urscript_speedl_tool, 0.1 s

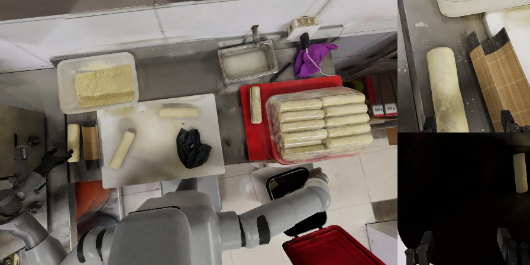R 607 1159 -296, 7 83 -56, -34 54 77, 71. L -592 835 -8, 16 72 67, 99 -14 -8, 72. Camera 952, 0 100 9, 100 0 0

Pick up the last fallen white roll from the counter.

speedl(in_tool([0.000, 0.000, 0.000, 0.00, 0.00, 0.00]), a=5) # right
rq_move(0) # right
speedl(in_tool([-0.023, -0.012, -0.004, 0.03, -0.06, -0.13]), a=5) # left
rq_move(0) # left
